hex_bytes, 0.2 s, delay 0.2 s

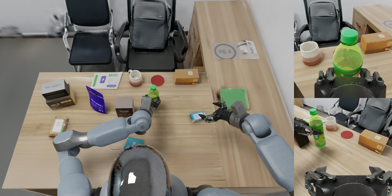R 292 982 499, -46 66 59, 79 0 61, 103. L 23 1055 620, 20 58 79, 97 0 -25, 60. Camera 1197, -1 87 50, 100 1 0

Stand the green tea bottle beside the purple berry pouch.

80080080080080080000D9826A062F8007FF7FDD1B
